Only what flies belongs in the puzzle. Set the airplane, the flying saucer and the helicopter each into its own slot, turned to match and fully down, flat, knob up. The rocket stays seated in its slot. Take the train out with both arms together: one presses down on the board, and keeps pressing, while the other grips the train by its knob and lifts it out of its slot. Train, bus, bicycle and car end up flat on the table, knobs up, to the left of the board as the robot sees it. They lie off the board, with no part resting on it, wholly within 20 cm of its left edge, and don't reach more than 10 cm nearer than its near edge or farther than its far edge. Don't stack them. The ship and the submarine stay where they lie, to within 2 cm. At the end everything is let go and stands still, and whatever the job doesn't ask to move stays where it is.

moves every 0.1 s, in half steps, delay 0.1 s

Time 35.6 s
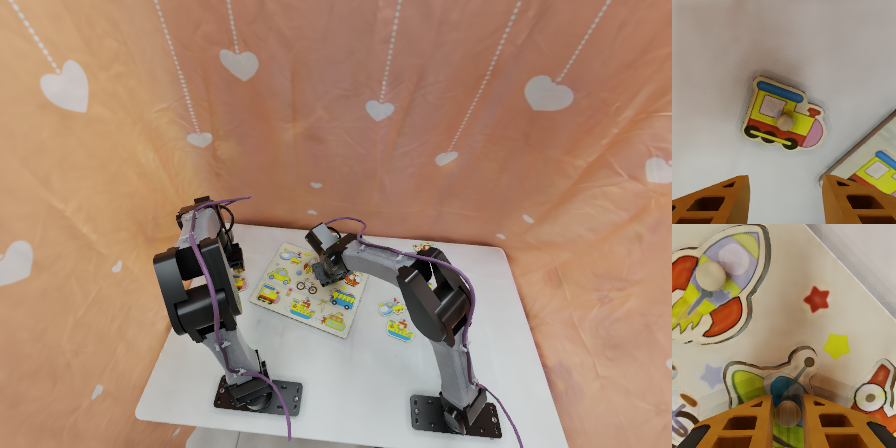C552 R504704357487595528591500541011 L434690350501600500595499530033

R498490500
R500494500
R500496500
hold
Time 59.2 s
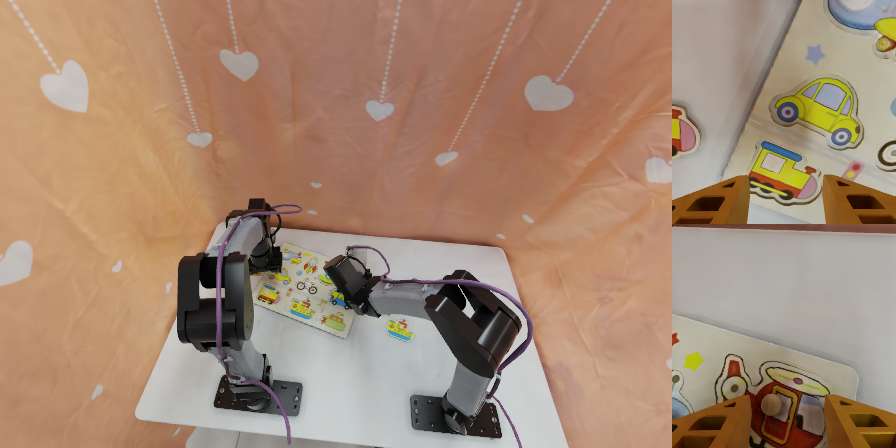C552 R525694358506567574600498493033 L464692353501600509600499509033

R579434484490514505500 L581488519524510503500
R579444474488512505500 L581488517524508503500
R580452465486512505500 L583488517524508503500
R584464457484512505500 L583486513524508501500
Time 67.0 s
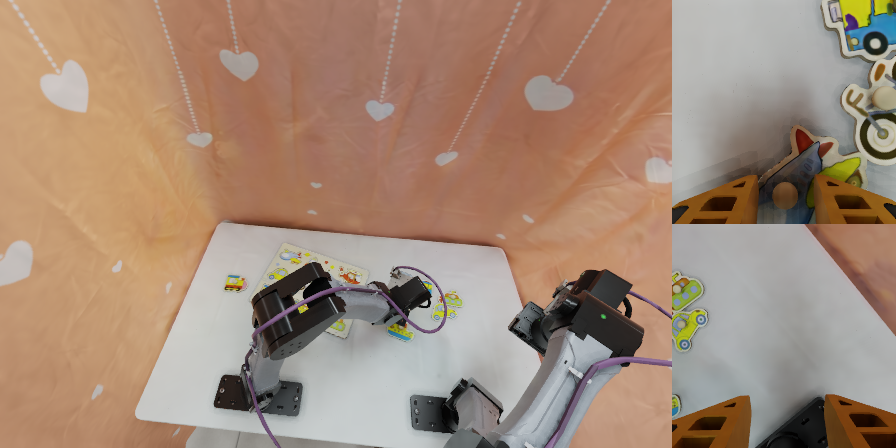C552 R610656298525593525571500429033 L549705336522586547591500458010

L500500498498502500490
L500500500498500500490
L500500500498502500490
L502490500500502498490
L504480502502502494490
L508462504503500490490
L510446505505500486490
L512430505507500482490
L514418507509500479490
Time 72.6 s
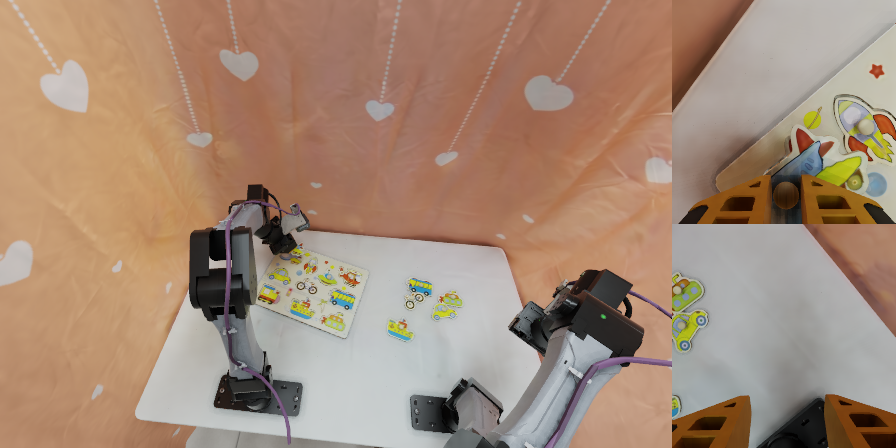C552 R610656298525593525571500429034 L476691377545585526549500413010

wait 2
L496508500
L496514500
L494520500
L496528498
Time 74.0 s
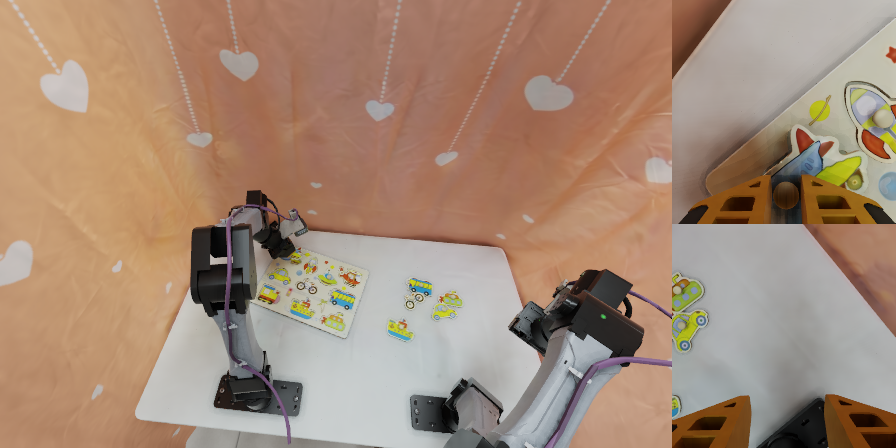C552 R610656298525593525571500429034 L475697377545586525550499413010

L498530496
L498528496
L498528494
L498526496
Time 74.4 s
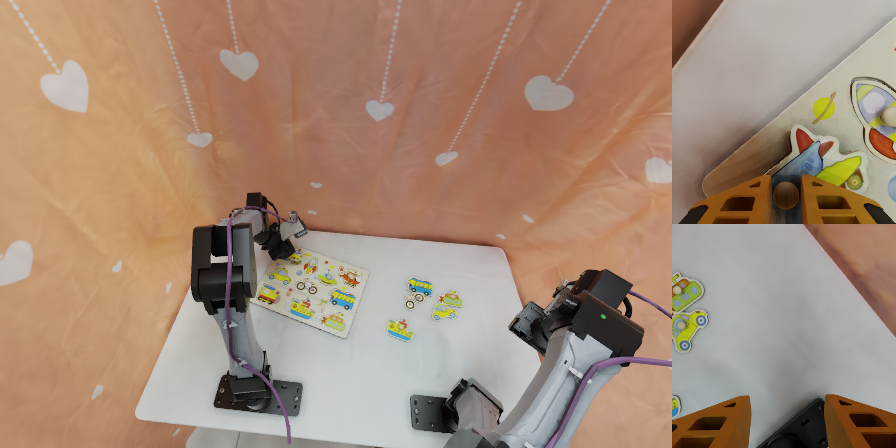C552 R610656298525593525571500429034 L474699378545586525550500413010

L500524494
L500520494
L500518494
L500516494
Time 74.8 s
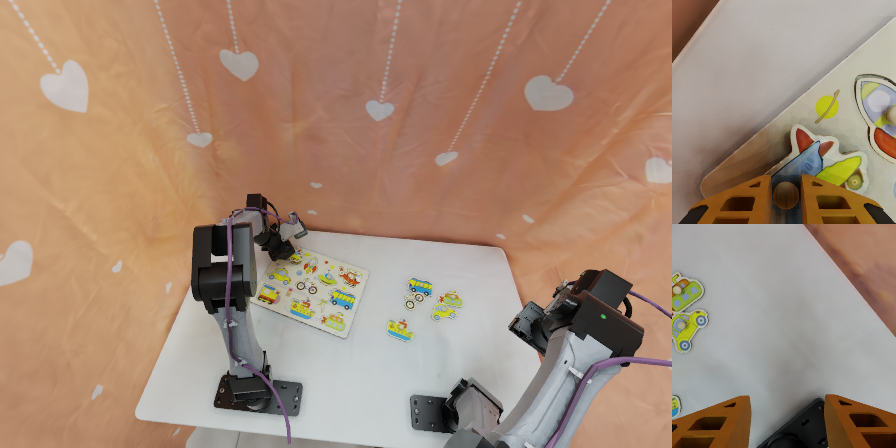C552 R610656298525593525571500429034 L474700378545586526550500413010

L500516494
L500514496
L500508498
L498504500
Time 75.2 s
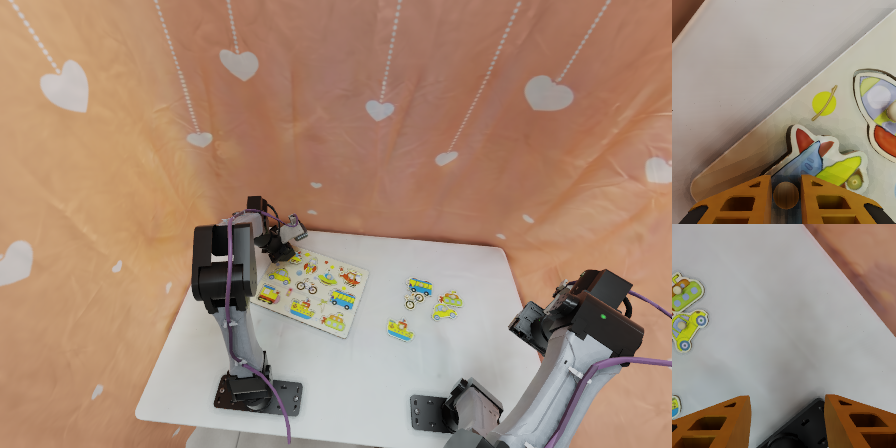C552 R610656298525593525571500429034 L474702377545586525549500413010

hold
hold
hold
L500500500
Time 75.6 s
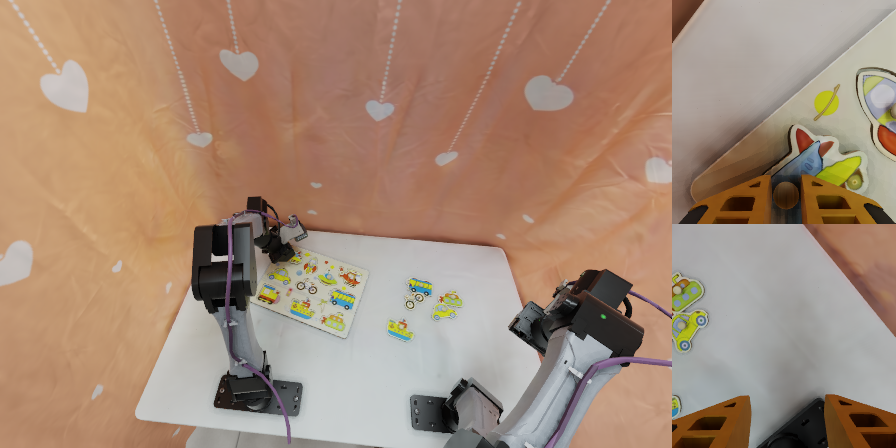C552 R610656298525593525571500429034 L474702377545586526549500413010

L498500502
hold
L498500504
L498500502
L498500502
L498502502
L498506502
L498506502
L500508500
L500506500498500500490
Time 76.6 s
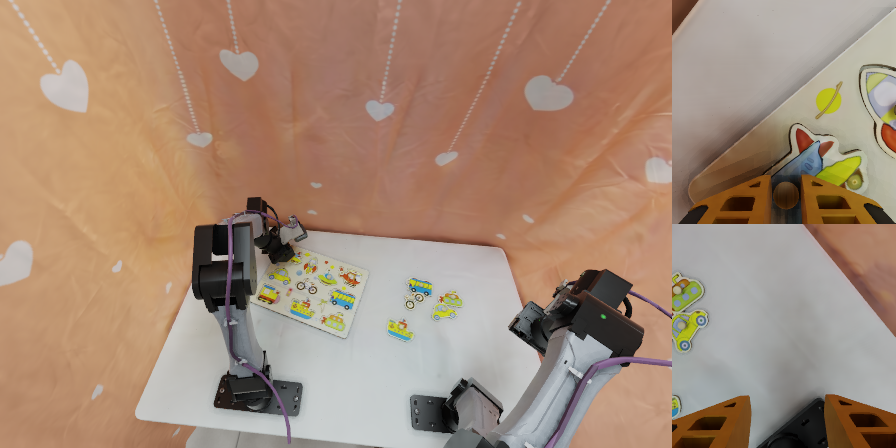C552 R610656298525593525571500429034 L474703377545586525549500413010

L500506498
L500504500
hold
hold
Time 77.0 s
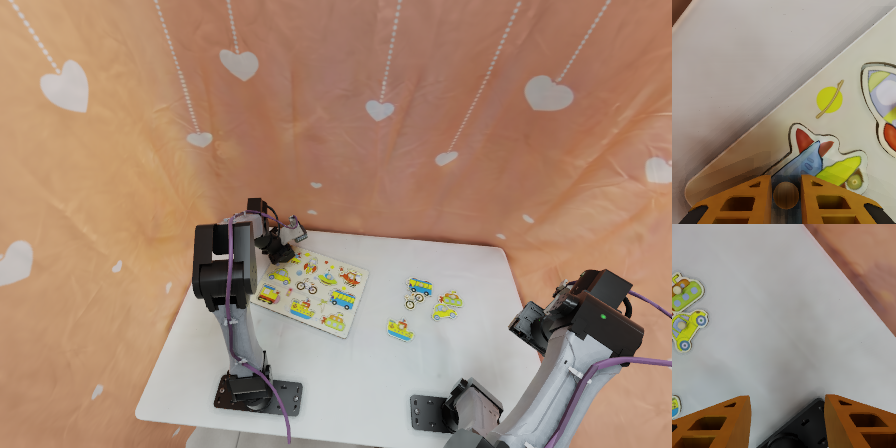C552 R610656298525593525571500429034 L474704377545586525549500413010

hold
L500500500500500500516
L500500500500500500516
L500496502500500500522
L500492500500500500509
L498478502500500500505
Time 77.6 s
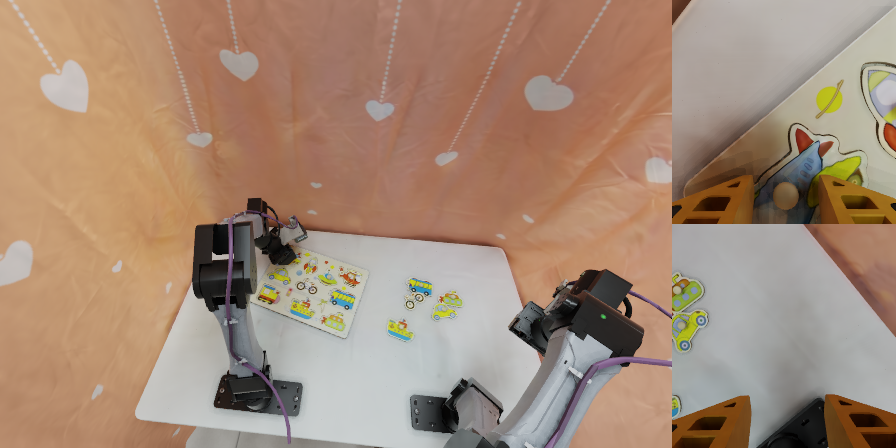C552 R610656298525593525571500429034 L474704377545586525549499413031

L498462504
L498444504
L498426504
L500436500
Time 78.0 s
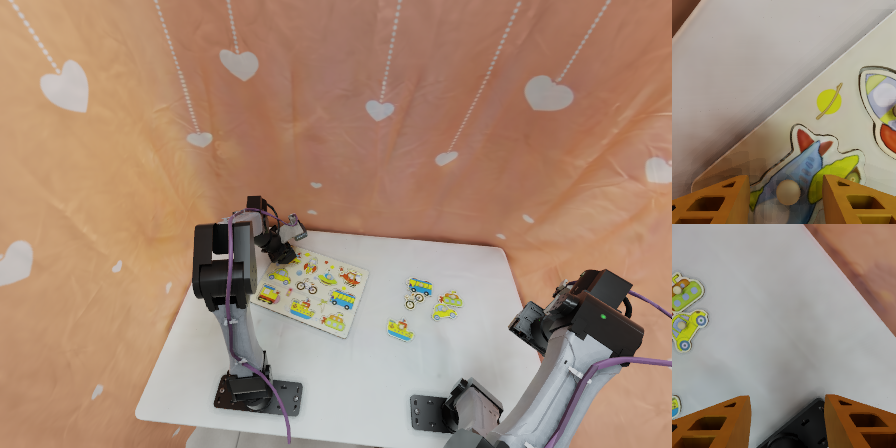C552 R610656298525593525571500429034 L474701378545586524549498413033

L500446498
L500454496
L500458500506500502500
L498456504508500502500
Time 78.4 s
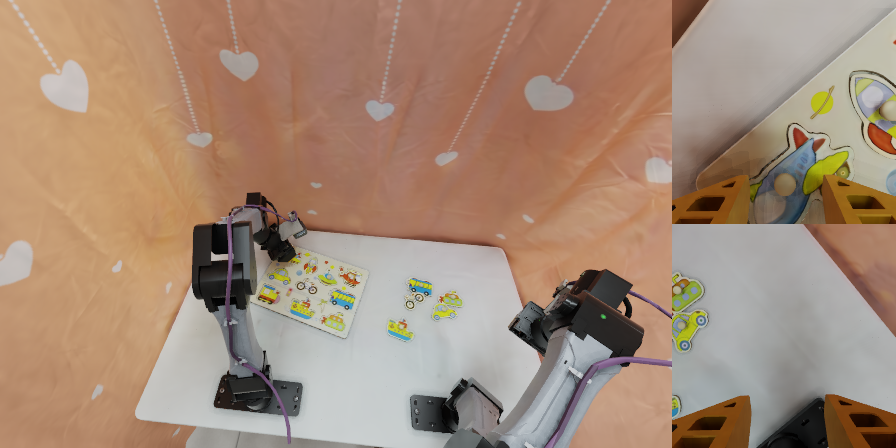C552 R610656298525593525571500429034 L474700377545586522549496413033

L498456506508500502500
L498462506508500502500
L498476504506500502500
L500494500
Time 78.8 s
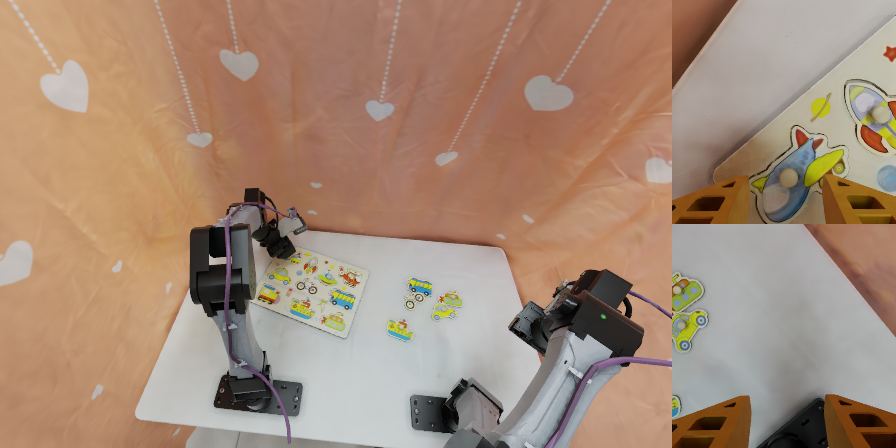C552 R610656298525593525571500429034 L474694378545586526549500413033

L500504498
L500506498
L500506500
L500506500
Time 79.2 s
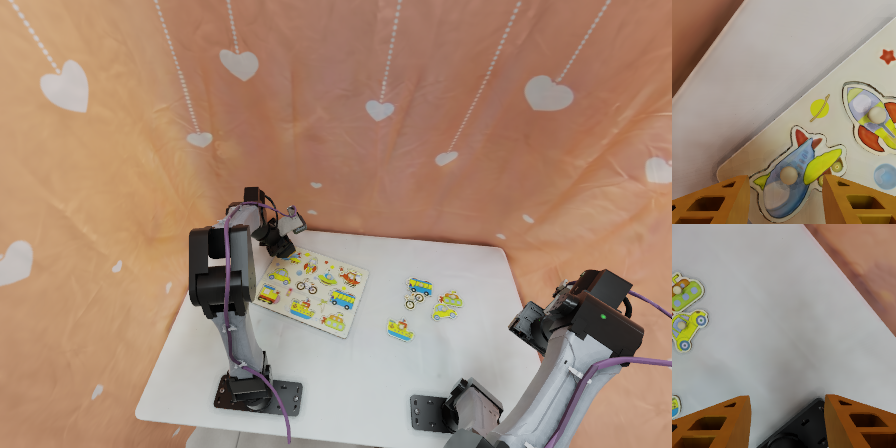C552 R610656298525593525571500429034 L474694377545586525549500413033

L500506500
L500506500
L500506500
L500506500
L500506500
L508506500
L532506502498502502500
L566510504494504502500
L610512504492508504500
L648514502490508507500
L672516496492506506500
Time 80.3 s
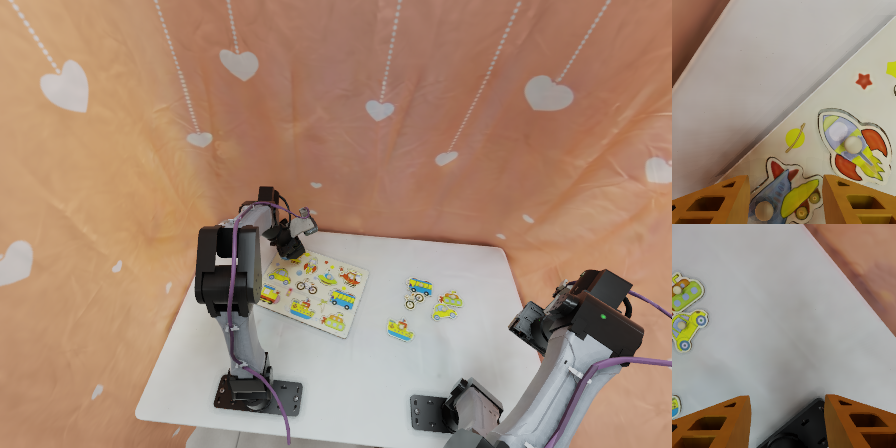C552 R610656298525593525571500429034 L488694376544588519542499409033

L687520485492504508500
L699522469494500508500
L706518454496498508500
L703516436498496506500
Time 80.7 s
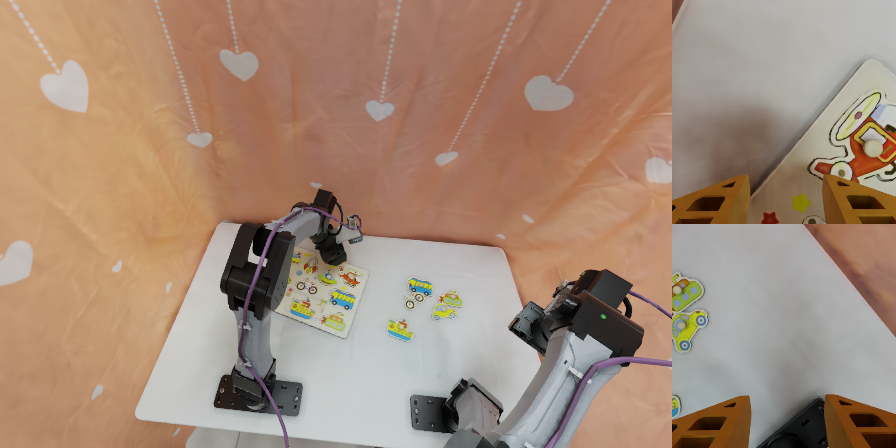C552 R610656298525593525571500429034 L517696370542590512533498406033

L694514423502494504500
L676514416502492502500
L655512415504490500500
L630510425504488498500
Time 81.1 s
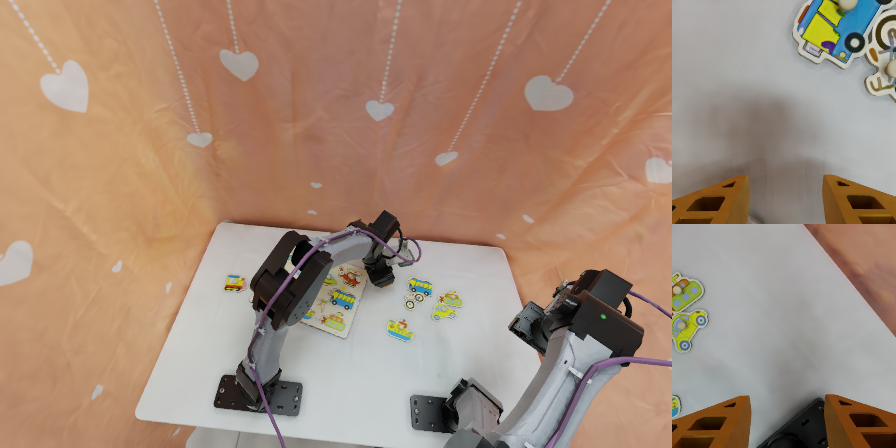C552 R610656298525593525571500429034 L548697352539592508525498403033

L599508442504486498500
L566506468504486496500
L540508496504486496500
L523508513504486496500
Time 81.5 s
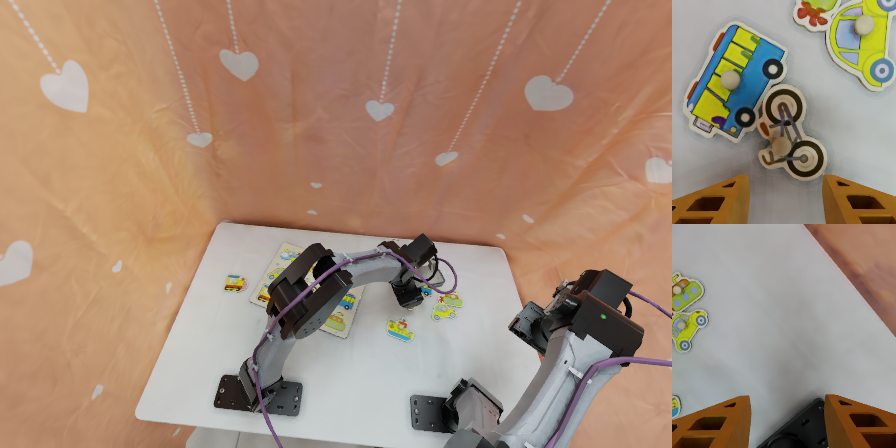C552 R610656298525593525571500429034 L563697339539592508524498403033

L517508519504488498500
L517508515504492498500
L517508515504492496500
L515508513504494498500
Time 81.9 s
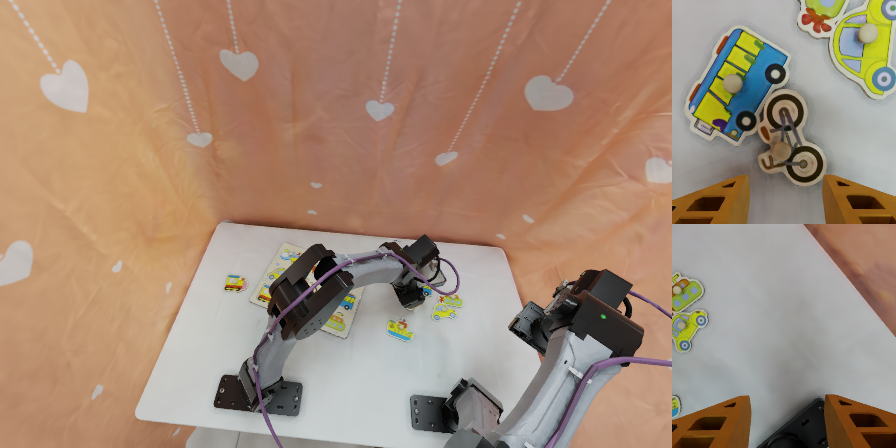C552 R610656298525593525571500429034 L563697340539592510528499404033

L513506511504494498500
L510502507
L506498506
L504498502
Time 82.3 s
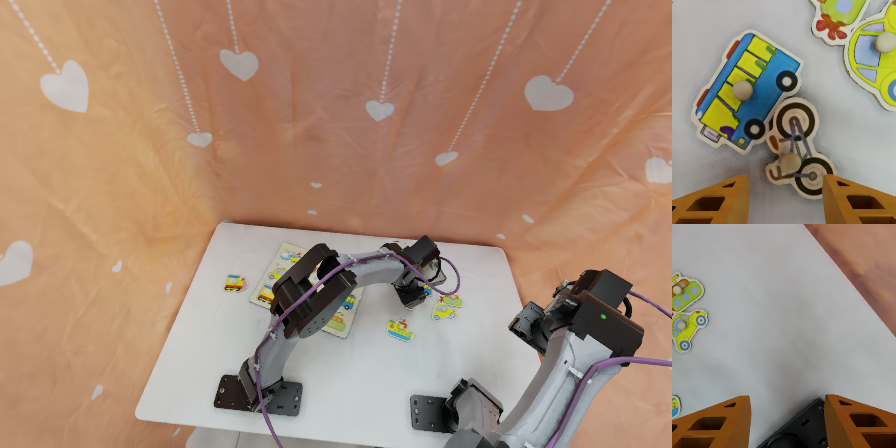C552 R610656298525593525571500429034 L564698342539591512531500405033

hold
hold
hold
hold
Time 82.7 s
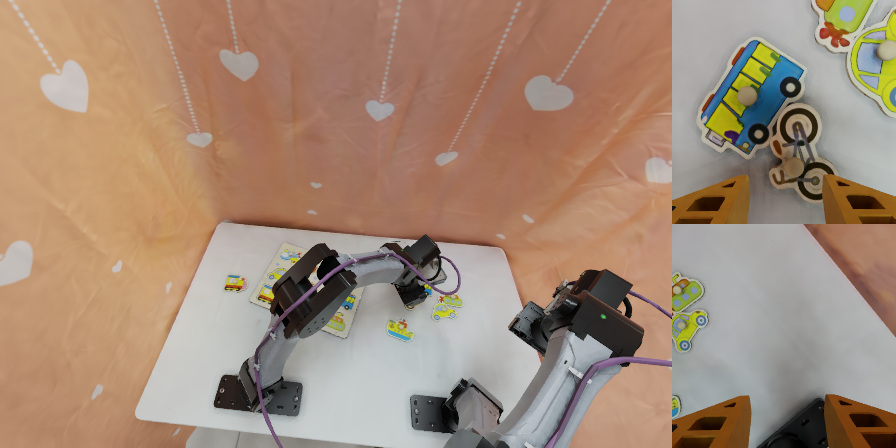C552 R610656298525593525571500429034 L565698342540591513531500405033

L506518494
L510536491
L510544491
L504544492
L496532494
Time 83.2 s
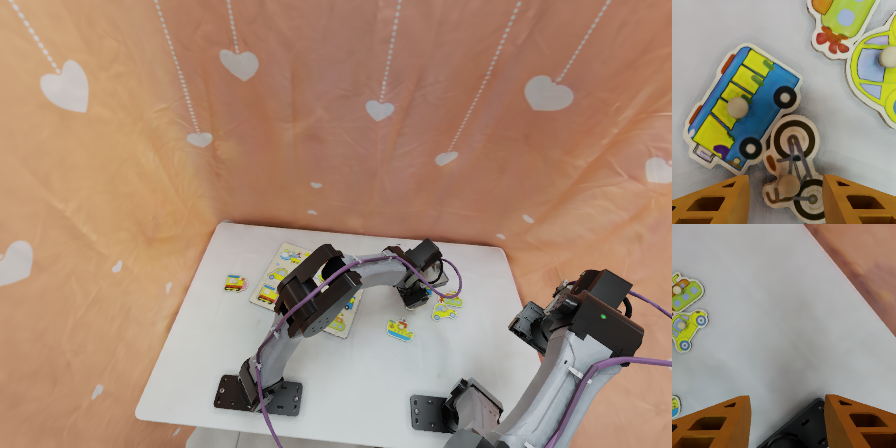C552 R610656298525593525571500429034 L567702342541590513530500405033

L490526495
L488524493496498502494
L485524491496498504494
L483524489496498504500
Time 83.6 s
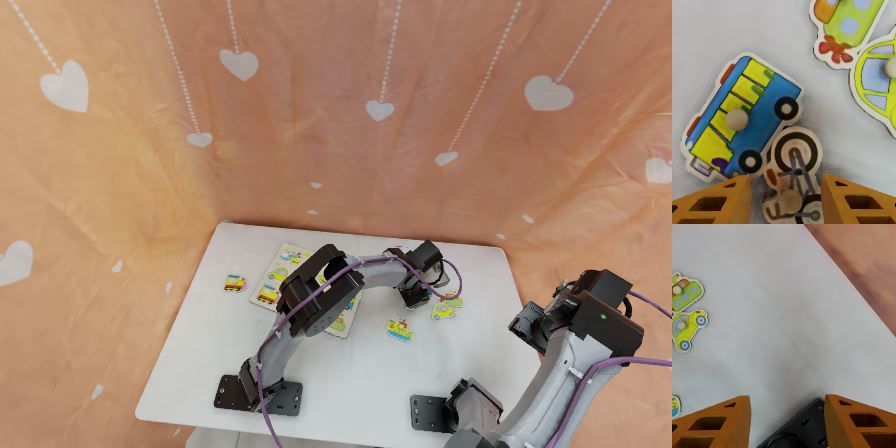C552 R610656298525593525571500429034 L568702343542590514531501405028

L481524489496500506500
L481524489496500506500
L485516491496500504500
L492510494498500502495
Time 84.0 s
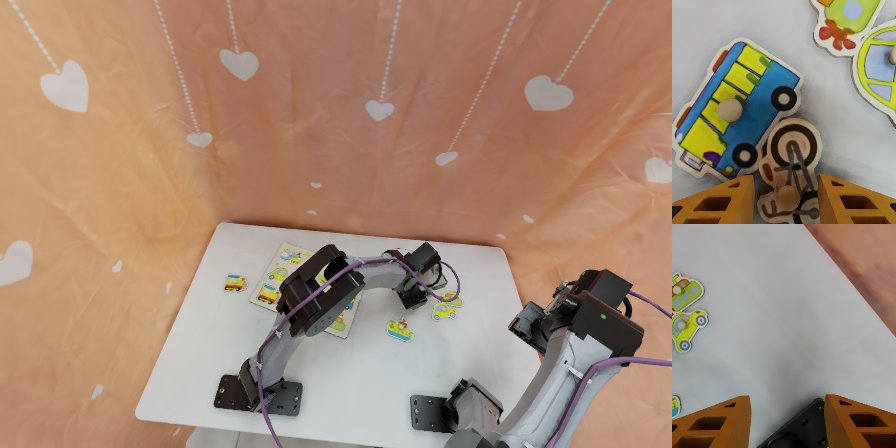C552 R610656298525593525571500429034 L567704342541590514531500405028

L496504498498500502495
hold
hold
hold
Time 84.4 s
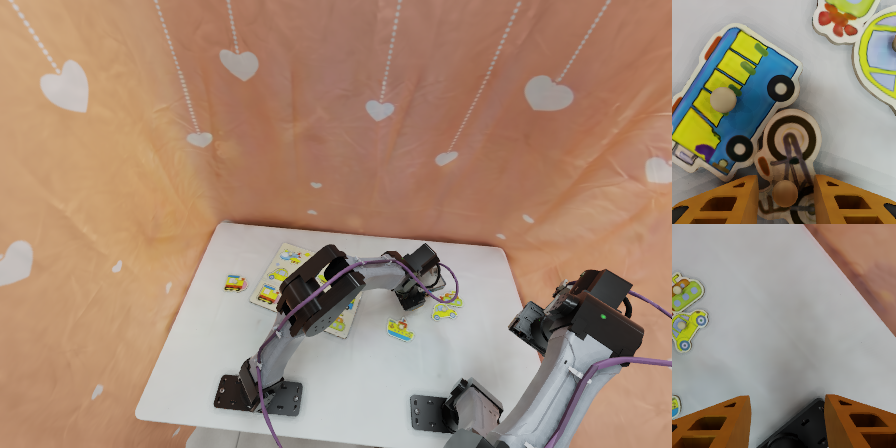C552 R610656298525593525571500429034 L566705341540591513531500405024

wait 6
L500498500500500500476
L500498500500500500476
L500498498500500500490
L500500498500500500490
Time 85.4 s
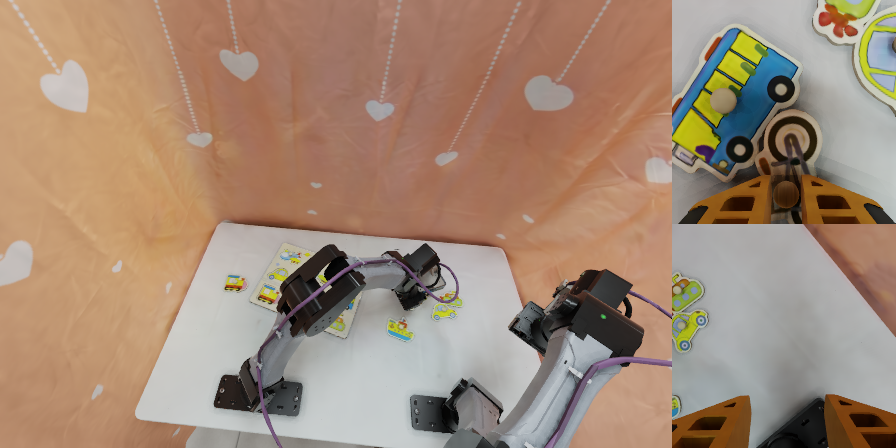C552 R610656298525593525571500429034 L566705341540591513531500405010

L500500500500500500490
L502488502502500498490
L504478502504500496490
L506462504506500492490
L508444506507500488490
L510430507509500485490
L512416507511500483490
L512420507511500483490
L512430507509500485490
L510444505507500488490
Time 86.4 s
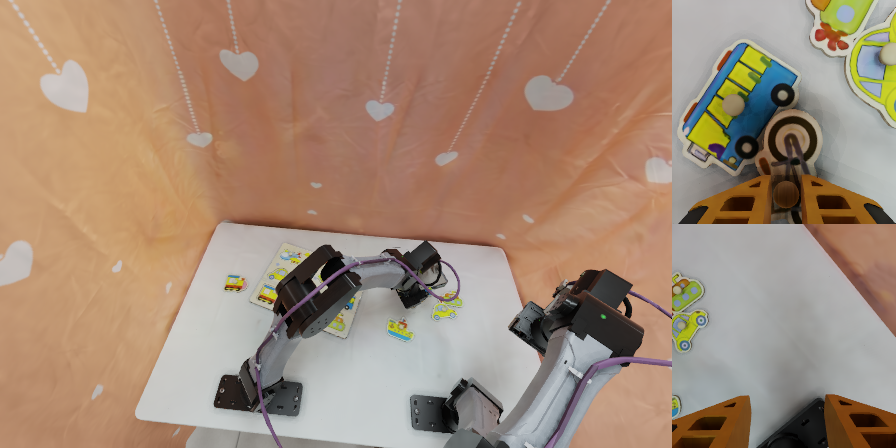C552 R610656298525593525571500429034 L567701341542590514531501405010

L508452504507500490490
L510452505507500490490
L510450505507500488490
L508456506507500490490
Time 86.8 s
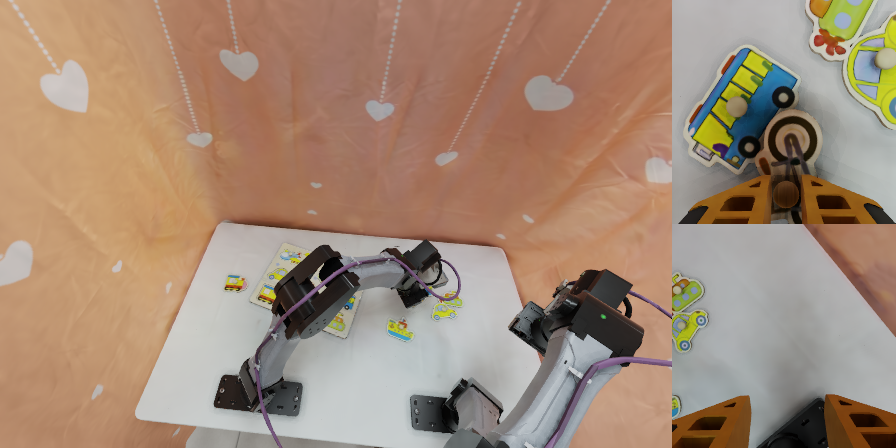C552 R610656298525593525571500429034 L567699342543589515531501405010

L506468504506500492490
L504488502
hold
L502508500
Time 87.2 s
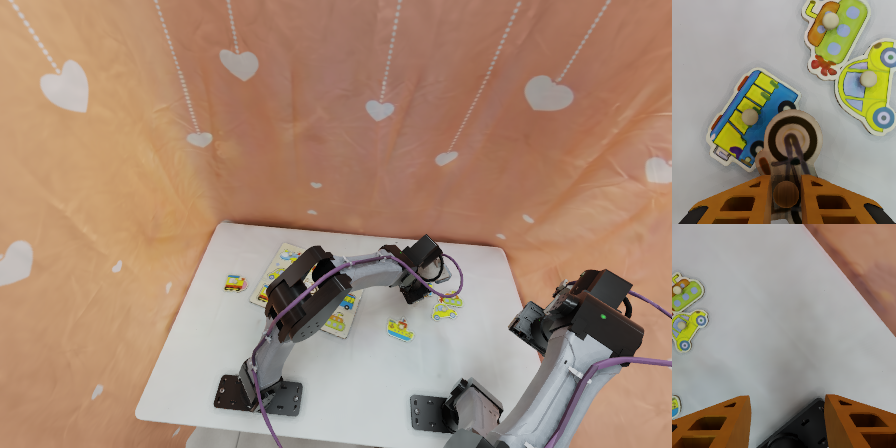C552 R610656298525593525571500429034 L568694342546587517531502405010

L502508500
L500506502
L500508500
L500508500
L500508498
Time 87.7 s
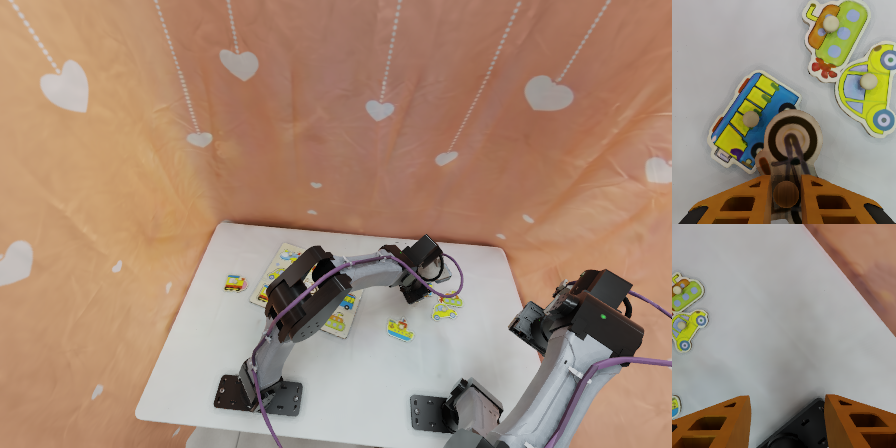C552 R610656298525593525571500429034 L568693342547586518531503405010

L498510498
L496510498
L496510498
L488510507498496502490
L468510530496484504490
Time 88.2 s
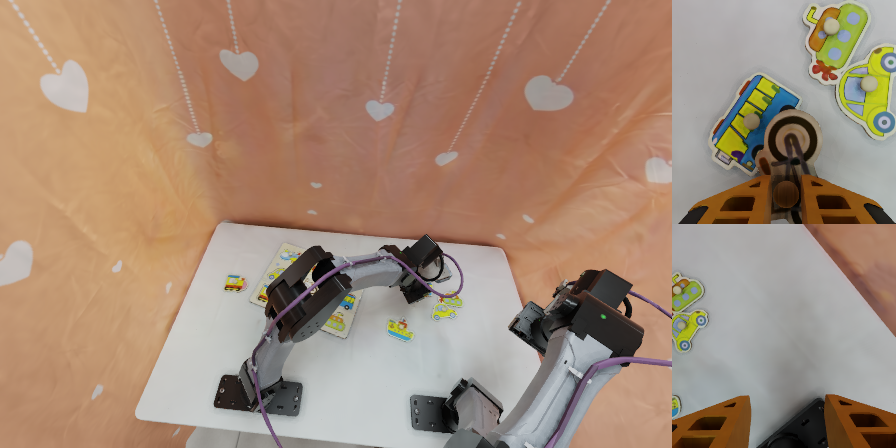C552 R610656298525593525571500429034 L568694342547586518531503405010

L435510562494466504490
L392508602492444504490
L343508631492422506490
L306500641492404506490
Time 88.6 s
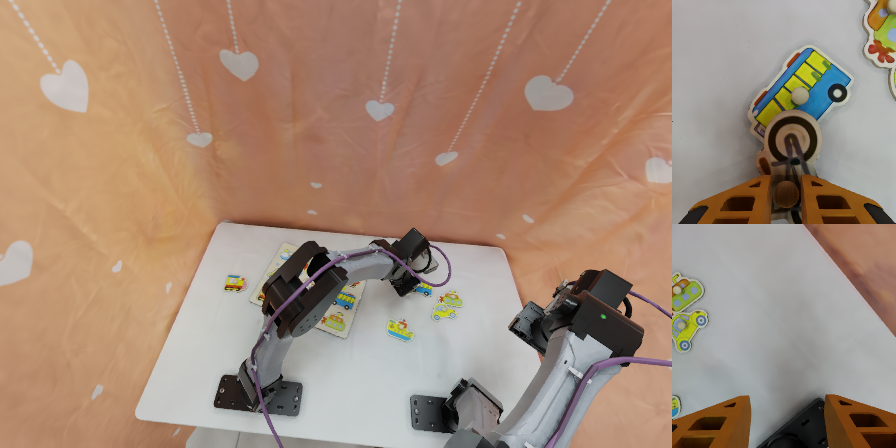C552 R610656298525593525571500429034 L558697352542588522547499412010

L275488635494392504490
L250480620496384504490
L229482595496376504490
L215488564494372504490
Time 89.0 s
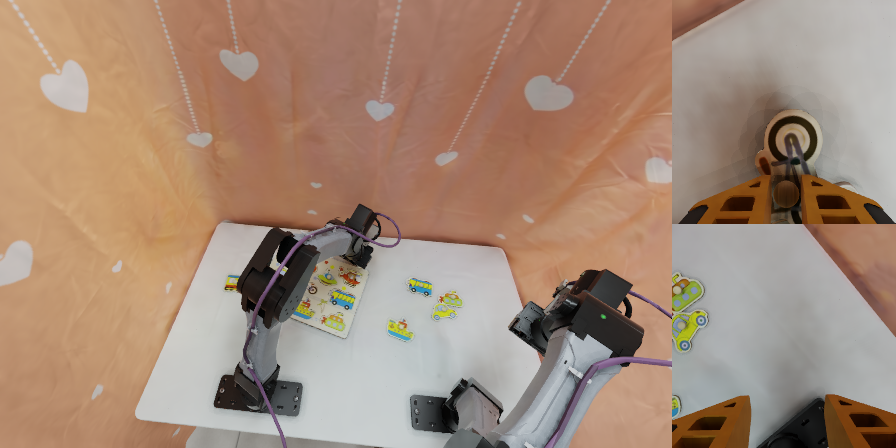C552 R610656298525593525571500429034 L517698376520590538591497458010

L211494526494372504490
L219494492494374504490
L240492465496380504490
L269490445498388506490
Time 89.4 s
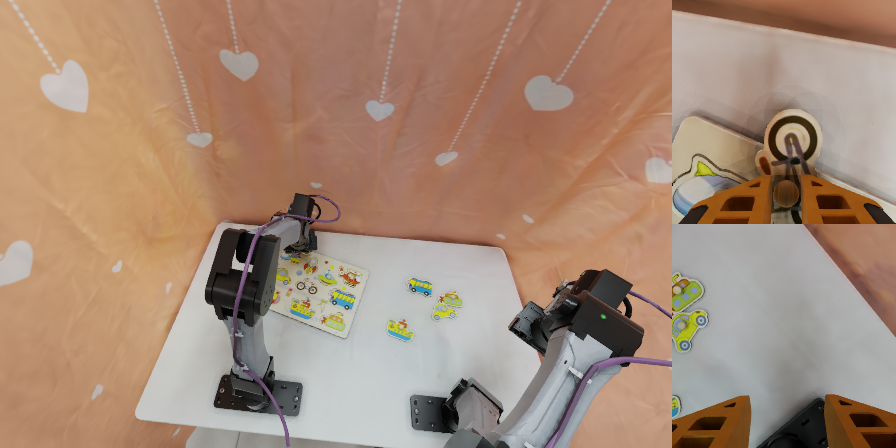C552 R610656298525593525571500429034 L476699381496591541599497516010

L300490431498400506490
L336490427496416506490
L376490433496434506490
L419490446496454506490
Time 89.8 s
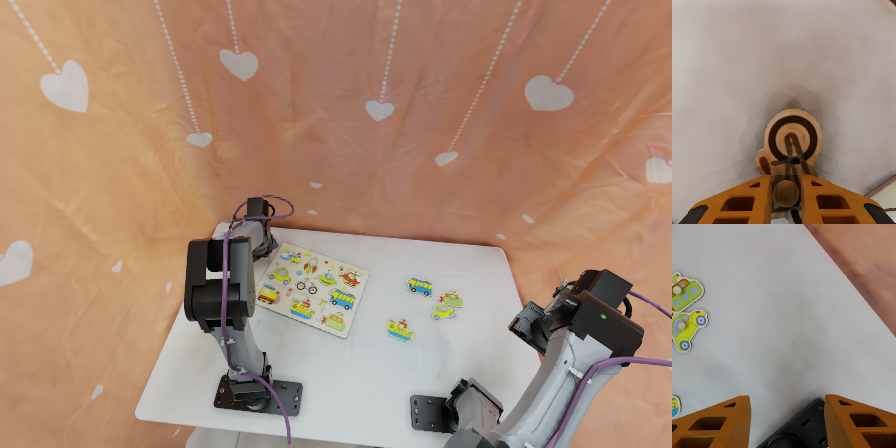C552 R610656298525593525571500429034 L443699372475591533575497566010

L458490462496474504490
L480490473494486504490
L487490477494492504490
L489490479494494506490
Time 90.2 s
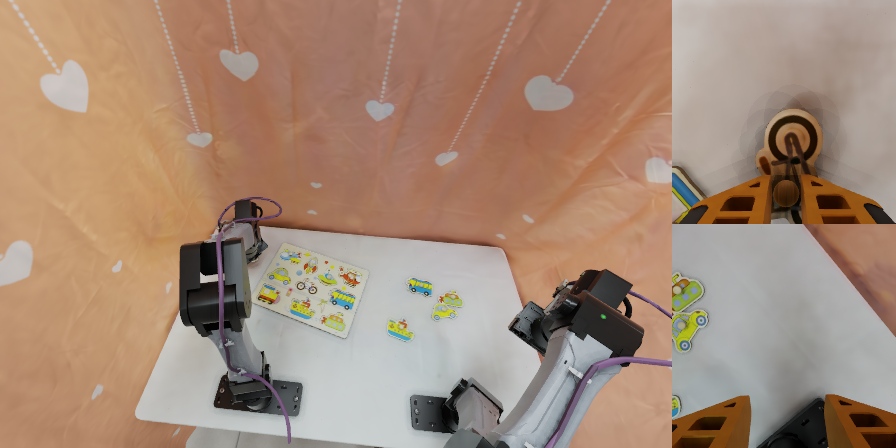C552 R610656298525593525571500429034 L439699370472591531569496572010

L489488479494496506490
L489488479494496506490
L491490482494496504490
L493496486
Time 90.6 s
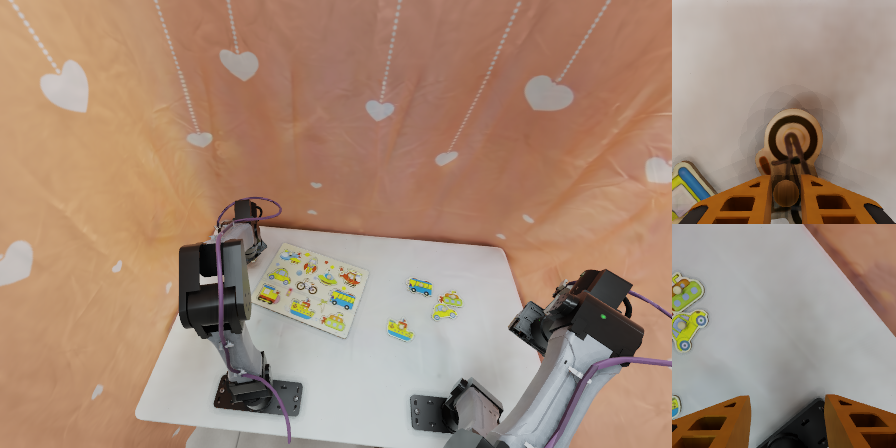C552 R610656298525593525571500429034 L438698369470591530568498573010

L495502490
L496500496
hold
hold
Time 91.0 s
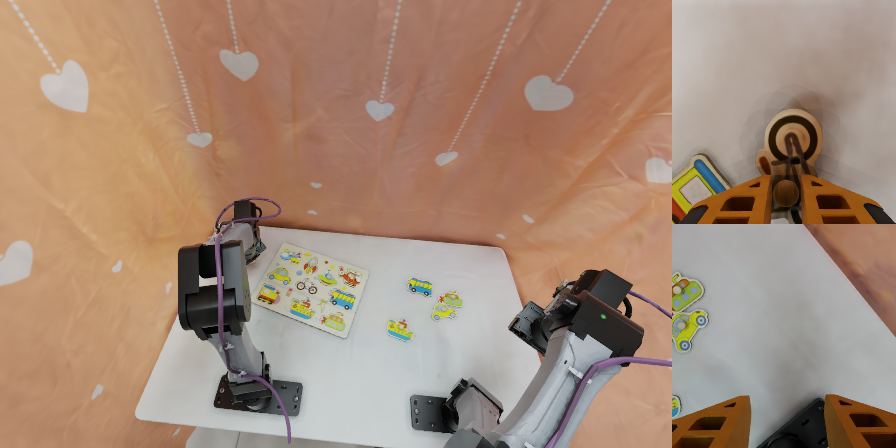C552 R610656298525593525571500429034 L438698367469591527567501574010

hold
L500498504
L500498504
L500500504
L500498504
L500498504
L500500504
L500512504
L500526504
L500536504
L502546502
L502548500
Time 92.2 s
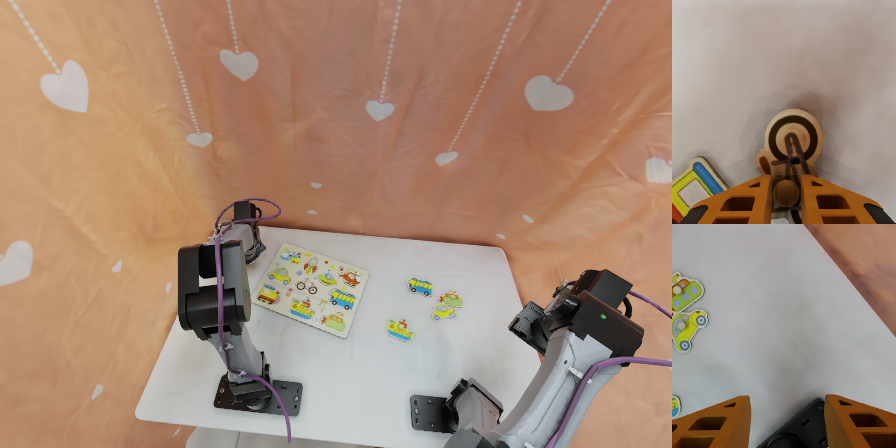C552 R610656298525593525571500429034 L437699367469591529567500574010

L502548500
L502542502
L502536502
L502530502
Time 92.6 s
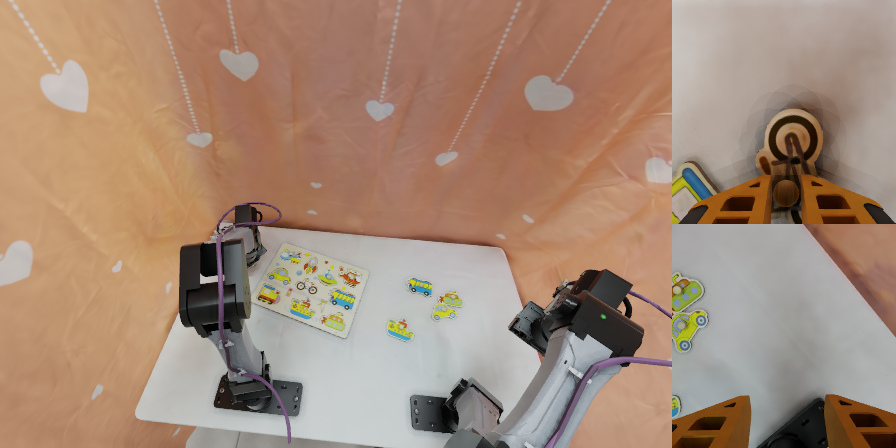C552 R610656298525593525571500429034 L437702368469590529567500574010

L502530498
L502530496496502498516
L502530496496502498516
L502522496496502498522
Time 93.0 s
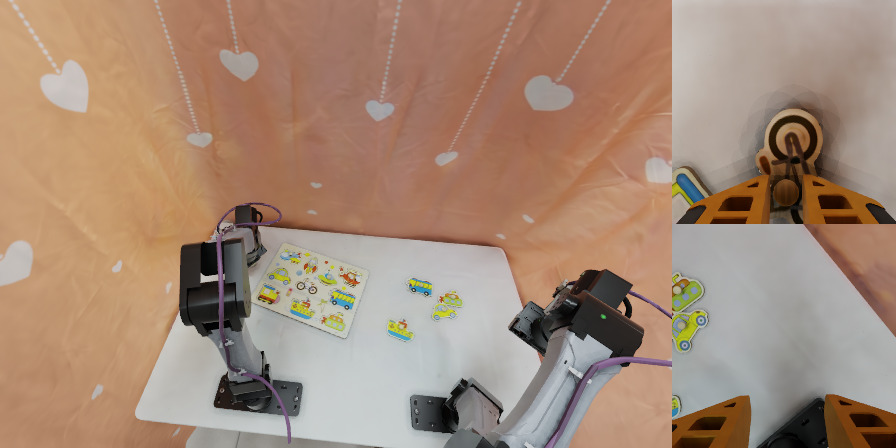C552 R610656298525593525571500429034 L437703368469590529567499574018

L502508500498502498509
L502484502500502500505
L504468502
L504448502
